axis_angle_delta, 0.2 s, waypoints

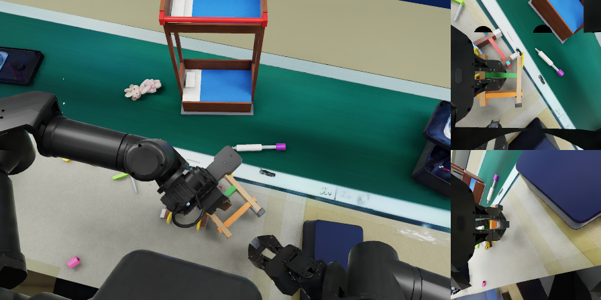R 222 -104 89, 31 42 -85, -82 57 -2, 22. L 321 17 72, 21 -15 -97, -57 -82 1, 14. Camera 126 -43 881, 38 10 -92, 25 -97 0

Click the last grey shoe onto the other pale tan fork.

right position: -2.2 2.8 -2.0; rotation: 0.33 0.89 0.31 1.8; gripper: 0.0
left position: 0.0 0.0 0.0; rotation: -0.76 0.47 -0.44 0.1; gripper: 0.0
